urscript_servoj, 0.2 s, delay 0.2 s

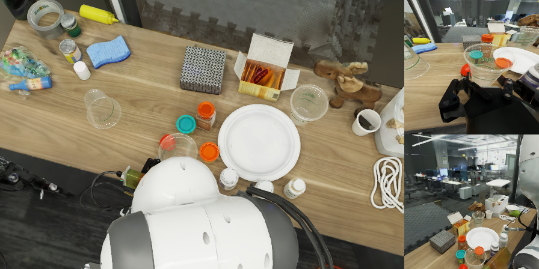R joints 8 45 21 -140 -146 105 -14, 496 187 37, 91 -8 -41, -9 -100 0, 72. Camera 259 62 1082, 28 8 -96, 26 -97 0
servoj([0.1402, 0.7769, 0.3693, -2.4500, -2.5534, 1.8342, -0.2423])
rq_move(31)

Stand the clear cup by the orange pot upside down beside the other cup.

servoj([0.1197, 0.6848, 0.3962, -2.4967, -2.5247, 1.8779, -0.2621])
rq_move(29)
